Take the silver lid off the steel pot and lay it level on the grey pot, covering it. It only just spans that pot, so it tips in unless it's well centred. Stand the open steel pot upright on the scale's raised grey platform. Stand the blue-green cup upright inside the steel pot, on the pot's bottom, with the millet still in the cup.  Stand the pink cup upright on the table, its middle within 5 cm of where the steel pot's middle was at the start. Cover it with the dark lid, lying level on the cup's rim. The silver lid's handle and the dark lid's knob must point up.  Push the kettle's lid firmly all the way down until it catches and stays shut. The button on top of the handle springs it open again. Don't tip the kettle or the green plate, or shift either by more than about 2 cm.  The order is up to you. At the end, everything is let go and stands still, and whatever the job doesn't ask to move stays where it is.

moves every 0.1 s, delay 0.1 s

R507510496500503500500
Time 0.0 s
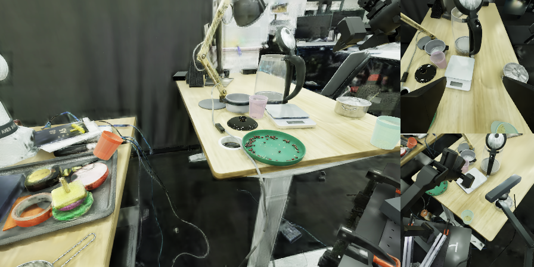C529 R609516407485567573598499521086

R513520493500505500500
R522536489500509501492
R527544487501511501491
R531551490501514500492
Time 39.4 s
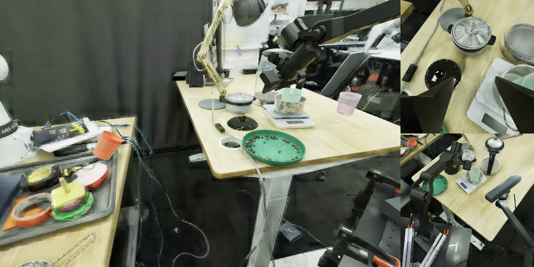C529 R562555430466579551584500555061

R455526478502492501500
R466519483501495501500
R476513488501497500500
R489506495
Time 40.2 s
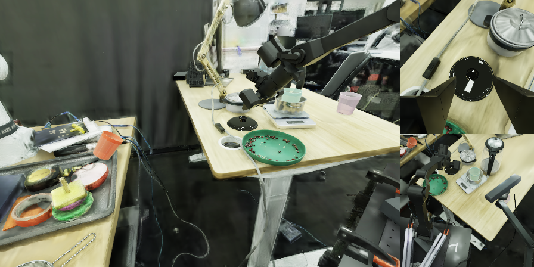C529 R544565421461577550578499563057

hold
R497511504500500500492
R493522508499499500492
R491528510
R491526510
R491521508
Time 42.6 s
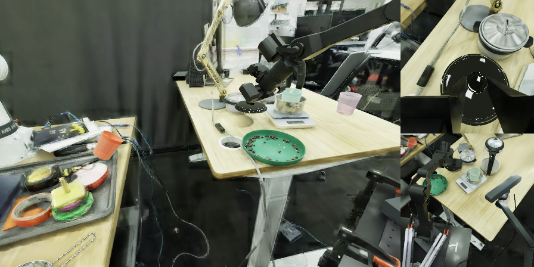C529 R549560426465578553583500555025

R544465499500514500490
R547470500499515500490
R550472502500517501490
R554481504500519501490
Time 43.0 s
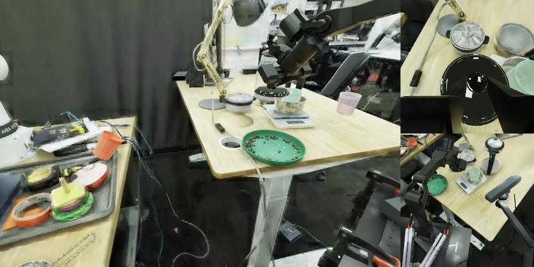C529 R567546426477578559593500537025

R555487504500520500490
R556496506500521500490
R557503506499522500490
R557508507499522501490
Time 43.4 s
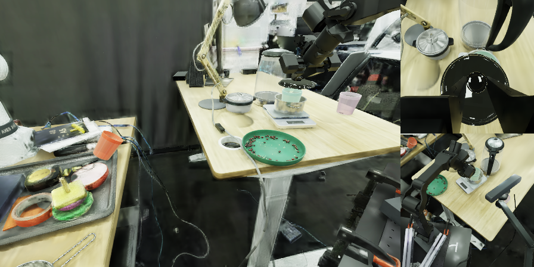C529 R589542428494577563600500510025

R557510507500522501490
R556510506500521500490
R556511506500521500490
R556511505500521500490
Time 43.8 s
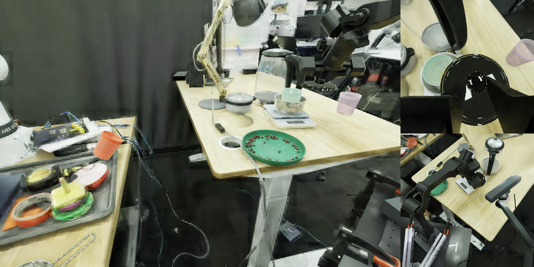C529 R612545430513578562598500479025

R557511505500521500490
R555510505500521500490
R553510504500520501490
R542508503500515501490
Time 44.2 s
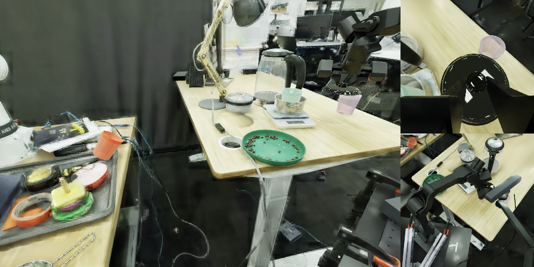C529 R635550432531578555588500452025

R532505503500511500490
R515503502500506500490
R505500501
hold
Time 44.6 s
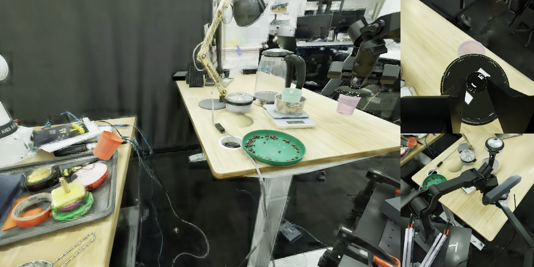C529 R645551432538578550580500440025

hold
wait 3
R506499509
R513499518
R519497526
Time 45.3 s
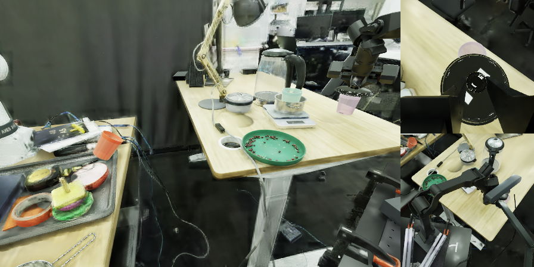C529 R647551435538578551580500440025

R521497529
R520498529
R520501528500500499490
R513511518
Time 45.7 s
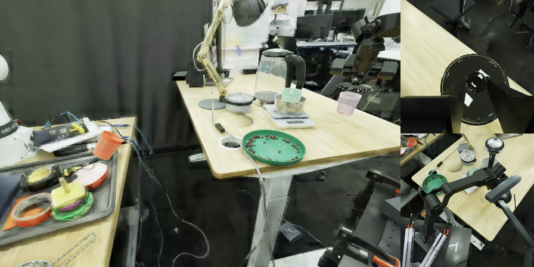C529 R655551446538578550580500440025

R506519510
R501520503
R500515502
R499507500500500500522
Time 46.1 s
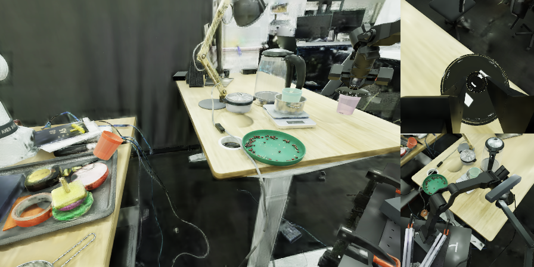C529 R658557449538578550580499440025

R500503500500500500522
R500500500501500500516
hold
hold
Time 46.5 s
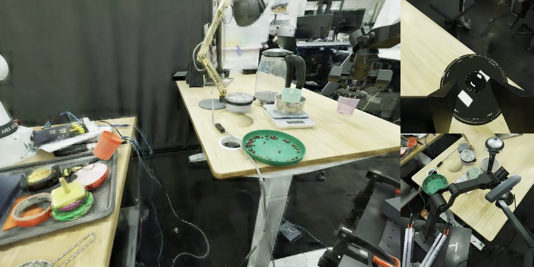C529 R658559449538577551580500440046

hold
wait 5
R500487499
R500474499
R485475488
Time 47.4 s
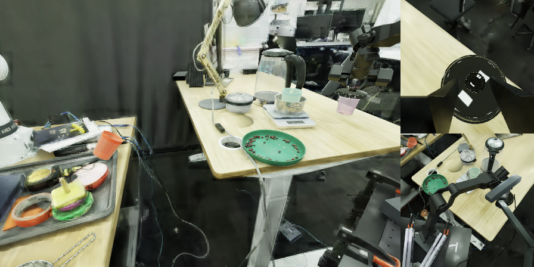C529 R658556449538577551580500440046

R471482476
R468494476499500501500
R475499480
R489502489
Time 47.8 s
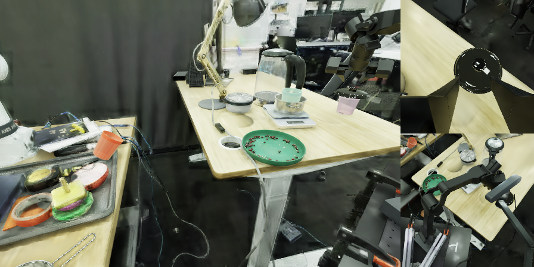C529 R648549442538577551580500440046

R496500497
hold
hold
hold
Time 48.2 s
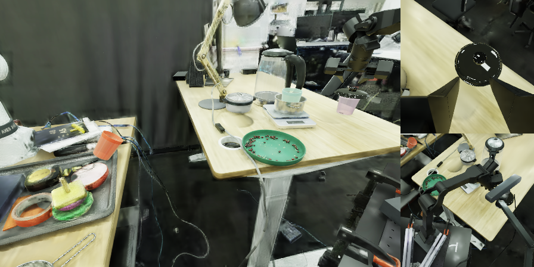C529 R646549440538578550580500440046

hold
hold
hold
hold
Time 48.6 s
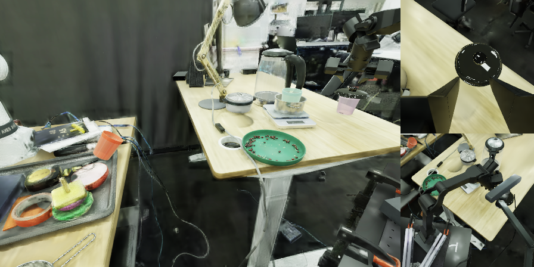C529 R646549440538578550580500440046

hold
hold
hold
hold
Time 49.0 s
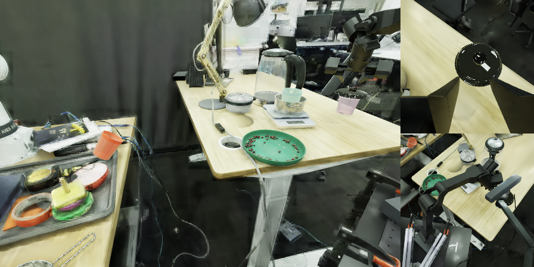C529 R646549440538578550580500440046

hold
hold
hold
hold
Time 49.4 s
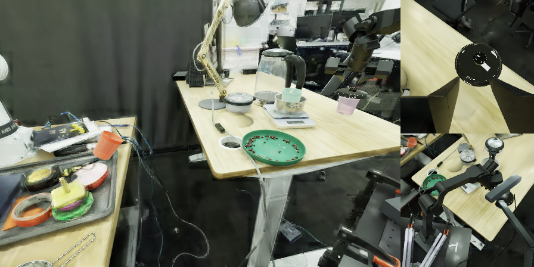C529 R646549440538578550580500440046

done
